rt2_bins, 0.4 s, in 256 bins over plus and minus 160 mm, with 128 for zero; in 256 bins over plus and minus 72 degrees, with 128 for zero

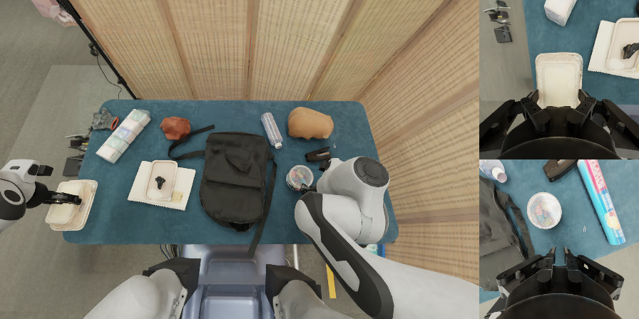R 357 -268 144, -1 0 -100, -36 -93 0, 18. L 275 585 170, -1 3 -100, 7 -100 -3, 85. Camera 224 -11 835, 36 2 -93, 8 -100 1

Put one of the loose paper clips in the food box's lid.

0 123 80 91 128 128 124 200 128 128 128 128 128 128 0
